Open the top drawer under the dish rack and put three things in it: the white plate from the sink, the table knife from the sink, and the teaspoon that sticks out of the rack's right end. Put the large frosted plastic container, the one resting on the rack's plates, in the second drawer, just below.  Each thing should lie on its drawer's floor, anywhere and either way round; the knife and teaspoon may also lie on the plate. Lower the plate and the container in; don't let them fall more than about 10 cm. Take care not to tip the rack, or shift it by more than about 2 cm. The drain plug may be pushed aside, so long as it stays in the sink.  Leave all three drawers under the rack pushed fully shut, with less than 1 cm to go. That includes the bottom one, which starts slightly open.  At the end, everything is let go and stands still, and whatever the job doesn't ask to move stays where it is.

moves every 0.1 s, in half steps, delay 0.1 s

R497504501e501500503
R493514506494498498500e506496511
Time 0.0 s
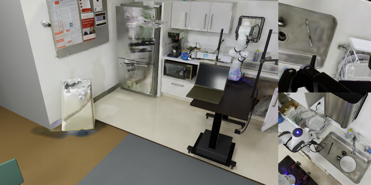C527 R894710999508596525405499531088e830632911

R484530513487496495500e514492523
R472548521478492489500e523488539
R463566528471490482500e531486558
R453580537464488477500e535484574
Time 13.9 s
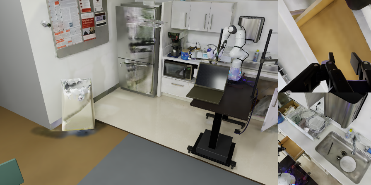C527 R794787999539584537421552466034e822636961

R624408485494518519500
R638402484491524522500
R651394489492526525500
R613418487497516518500
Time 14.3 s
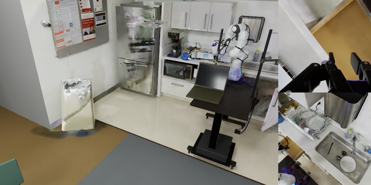C527 R809775999534590527412541475034e829630944

R610420484498516521500
R610422479496518522500
R624414481491522527500
R634406483491524527500
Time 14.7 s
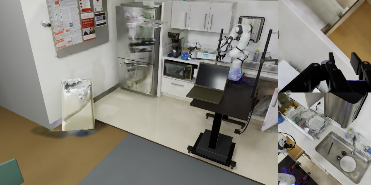C527 R826764999527594521406530486034e836629928

R631404479491524529500
R587430477493516519500
R545456479496506511500
R510482480496498505500
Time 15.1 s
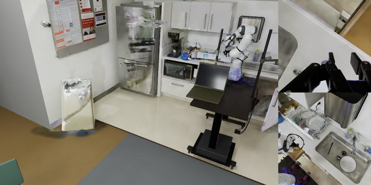C527 R844752999518597515402518499034e842631916

R499496482495496502500
R499500482495496502500
R502500484
R503498486
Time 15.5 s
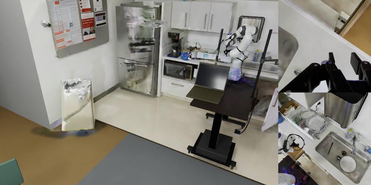C527 R844751999517598514401517499034e843631914

R504496491
R501496492
R500498496
R498500495
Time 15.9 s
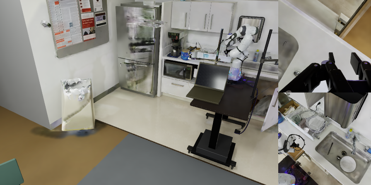C527 R845750999516598513401516498034e844632913

R499502497
R499504497
hold
hold
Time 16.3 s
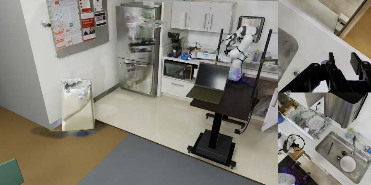C527 R845750999516598513401516497034e844632912

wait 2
R505498509e498498506
R519496523500502500500e491494522
R541492549498504499500e482488551
R569488579496508499500e475482589
R604492611494510498500e471478633
R635506636493512497500e474482677
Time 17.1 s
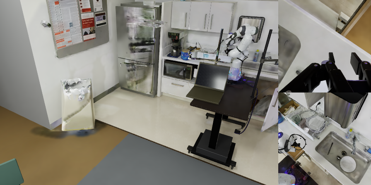C527 R849748999515598513401515500034e843631916

R661526653490512498500e488492713
R682548663489512500500e509508741
R702574667488510504500e538532754
R651570629490506503500e537534702
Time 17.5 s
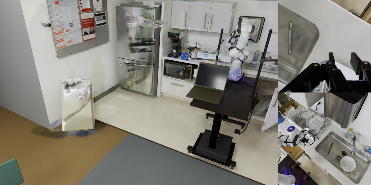C527 R872747999515598510401514506034e841630935

R665590622491506505500e563556698
R681608613495508507500e587576688
R712626606498508510500e615600682
R667606582499506508500e599586641
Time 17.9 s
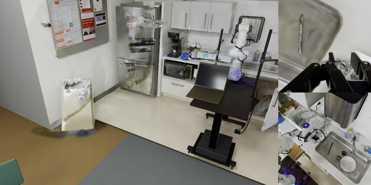C527 R896756999513599506401512511034e848635959

R675624570500506511500e613604627
R670634559502508512500e621616611
R681644549505508515500e634630597
R683650532507508514500e637638578
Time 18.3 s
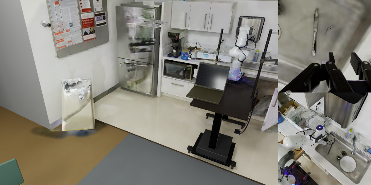C527 R922771999508600504401508515034e862646975

R667646519508508512500e629634560
R631626516509506510500e606618542
R587594520508504507500e577592529
R545562527506502507500e548564519
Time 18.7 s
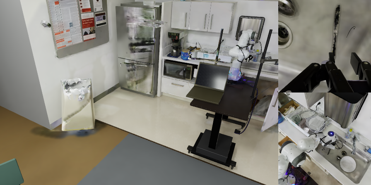C527 R946787999504600506402502519034e877660983

R519538529505502504500
R505526526
R501522520
R502524512
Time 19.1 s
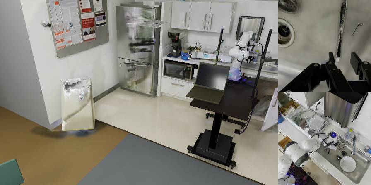C527 R950791999503600508402501520034e881665984

R503526510
R502526505
R503520503
R504512501
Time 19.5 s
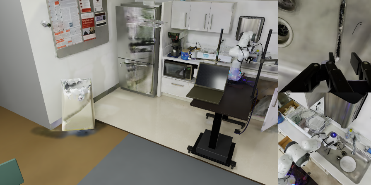C527 R950793999502600508402500520034e882666985

R504502501
R501496503
R497494501
R496494499
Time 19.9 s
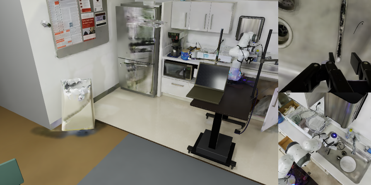C527 R950794999501600509402500520034e883668985

R497496497
R498498495
R498498495
R498498495
R498498495
R498498495
R494524504
R491550512
R487574521
R488594530
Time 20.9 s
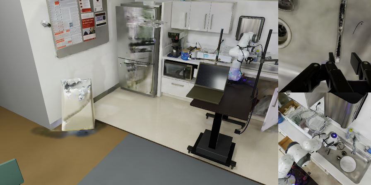C527 R949796999501600508402499520034e883669986

R492600542
R498602549
R502602548502504494500
R505602547504504495500
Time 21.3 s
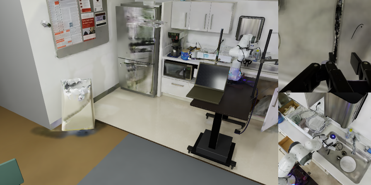C527 R946809999499600507402498520034e884677990

R508600544504504495500
R512596539502502494500
R514576536502502494500
R515566532502502494500
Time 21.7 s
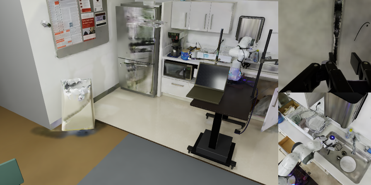C527 R945822999499600507402498521034e886687994

R514556529502502494500
R514550525502502494500
R513546522502502494500
R511542522502500494500
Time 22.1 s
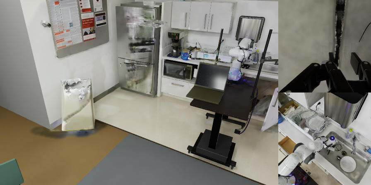C527 R945828999499600507402498521034e887694995

R512534520502500494500
R510532519502500494500
R510530517502500494500
R509532516502500494500
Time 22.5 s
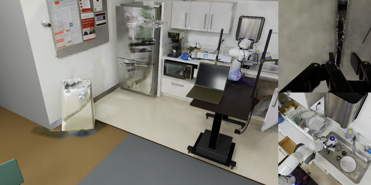C527 R946832999499600507402498522034e887697996

R507532514502500494500
R507526514502500494500
R507522514502500494500
R507516516502500494500
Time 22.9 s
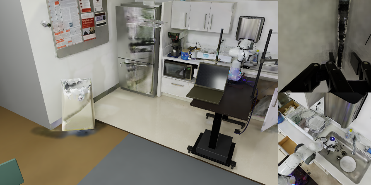C527 R946834999499600507402498522034e887699996

R507514516502500494500
R507512514502500494500
R506514513502500494500
R506514511
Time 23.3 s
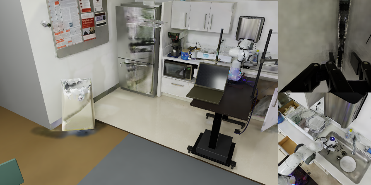C527 R946835999500600508402498521034e887700996

R506510507
R506506502
R500500500500500500500
hold
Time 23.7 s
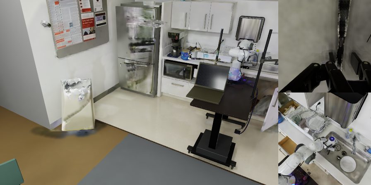C527 R946836999501600509402499521034e887701997

hold
hold
R499500497500500500466
R499500497500500500466
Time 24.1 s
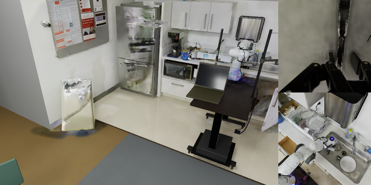C527 R946835999501600509402499521032e887702997

R497498497500500500469
R498500495500500500479
R498500495500500500488
R498500495500500500489
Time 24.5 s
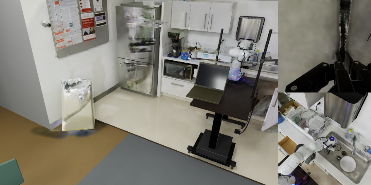C527 R946835999501600509402499521011e887701997

R498454495500500500489
R496408494
R483366478
R466336461
R462366455
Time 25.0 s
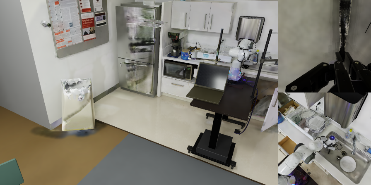C527 R947827999502599511402500521011e886696996

R444370435494500504490
R429376420493500506490
R418368409493500506490
R432392423496500505490
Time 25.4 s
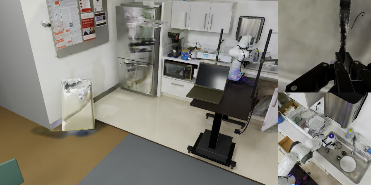C527 R943810999502599510402500521011e883679992

R428382422
R442414436
R453442451
R464464466
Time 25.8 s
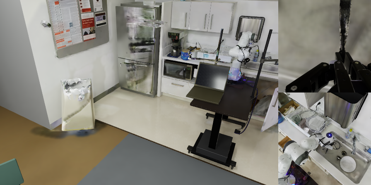C527 R938797999502600509402500521011e878665986

R473480476
R477484482
R481484488
R484482491
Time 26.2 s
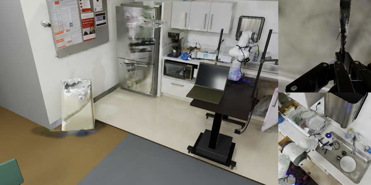C527 R935796999501600508402499521011e877662984

R489484496
R493490497
R498496499
hold
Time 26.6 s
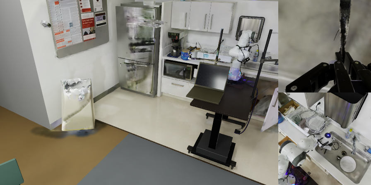C527 R933794999501600509402499522011e876659983

R504504501
R503504503
R503504503
R503504503
R503504503
R503504503
R503504503
R503504503
R478482478500488500490
R454458454501476498490
R435448437501470498490
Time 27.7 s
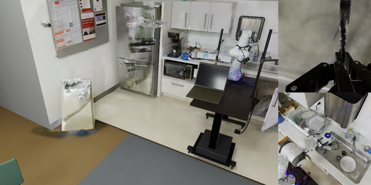C527 R933793999500600509402499519011e875658982

R423438424501468498490
R415444421501470498490
R412454419499470497490
R409466421499470497490
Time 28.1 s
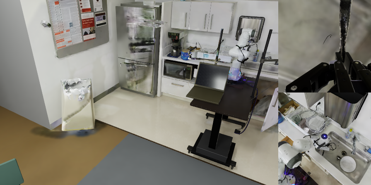C527 R923788999499600510400499505011e870650976

R409474425499470497490
R411478428501470498490
R412480430501470496490
R413480433501470496490
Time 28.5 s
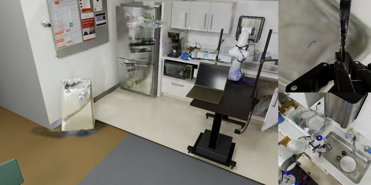C527 R910787999498600509400499491011e865644970

R412478435501470496490
R410478440501470496490
R410478445501470496490
R411480449501470496490
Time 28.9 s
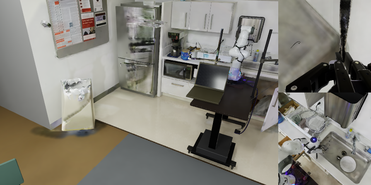C527 R896786999498600509403500476011e859639965

R412482452501470496490
R409482457501470496490
R408484461501470496490
R408484467503470497490
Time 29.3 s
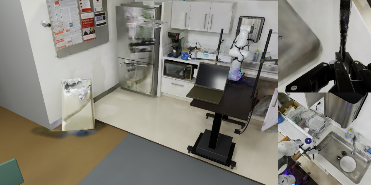C527 R882786999496600509408500462011e854636962

R406486471503470497490
R406486475502470494490
R407488480502470494490
R407488484502470494490
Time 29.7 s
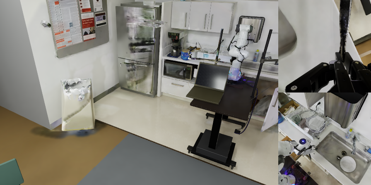C527 R868787999495599509414501449011e849634959

R408490489502470494490
R409492491504470495490
R409494496504470495490
R409494500503472497490
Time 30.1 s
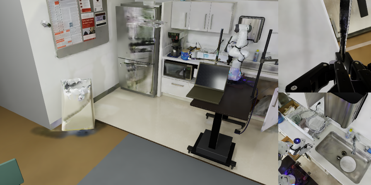C527 R853788999495599509422502437011e844634959

R410496503501472496490
R411498507501472496490
R411500512502472494490
R409504513502472494490
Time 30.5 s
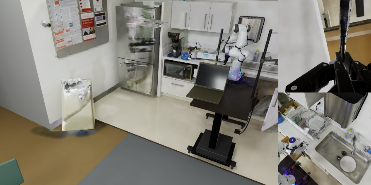C527 R839788999494599509432503426011e841634960

R405508516501472496490
R405510518503474499490
R404510524503474499490
R403510526503474499490
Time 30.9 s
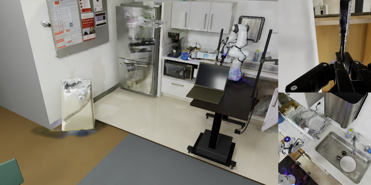C527 R825789999494599509444504417011e839634962

R403512528501474498490
R405516529501476498490
R408522530501476498490
R415536529501478498490
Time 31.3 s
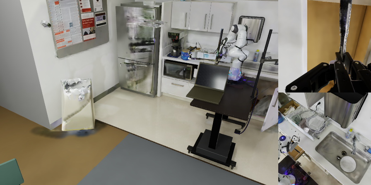C527 R811791999493599509456505410011e837636966

R420548528501478498490
R434566525501482498490
R445582525501484498490
R463594522501490498490
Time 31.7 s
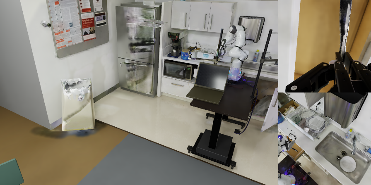C527 R799796999493599509467506406011e833641975

R478604522501494498490
R490608520
R496608520
R499608519
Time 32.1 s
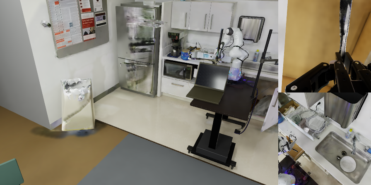C527 R796810999492599508470506405011e828650986

R497606518
R497600518
R496590516
R498578516
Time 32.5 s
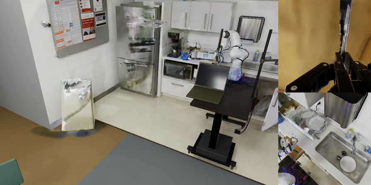C527 R796824999492599508470505405011e822661995

R498554516
R498544516
R496536516
R497532514
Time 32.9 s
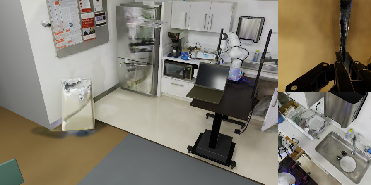C527 R797832999492599508470505405011e820669999

R497530512
R498528510
R499526508
R499526508
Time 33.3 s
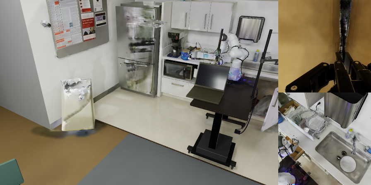C527 R797836999492599508470506405011e819672999

R497526507
R496520509
R496514509
R496508509
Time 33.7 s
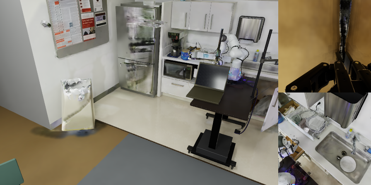C527 R797839999492599508471506405011e818674999

R499506508
R499504508
R498504506
R497504503
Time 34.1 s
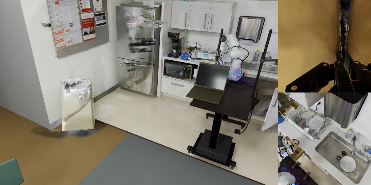C527 R797839999493599509470506405011e817675999

hold
hold
hold
hold
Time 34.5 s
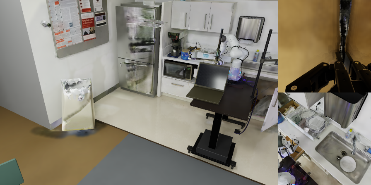C527 R796840999493599509470506405011e816676999

hold
hold
R501498498498500499521
R503498499498500499521
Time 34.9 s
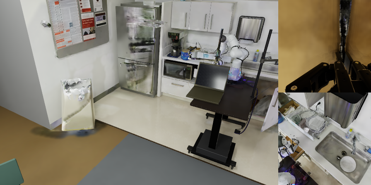C527 R796840999493599509470506405012e816676999

R501498498498500499520
R501498498498500499510
R501452498
R503404499
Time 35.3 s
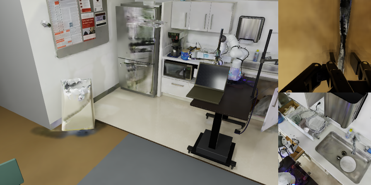C527 R796840999493599509470507405032e817675999

R503360497
R506328490
R512360481
R517358473
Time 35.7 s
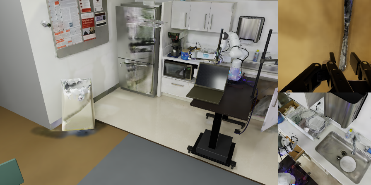C527 R794825999493599509470507405032e822664997

R520358465496496499500
R542354459490484498500
R571350457487472495500
R605364454481462493500
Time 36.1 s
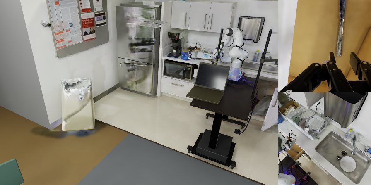C527 R795807999493599507472505404032e832650986

R624382448478456491500
R624400442475452492500
R616408441475450492500
R609410442474448494500
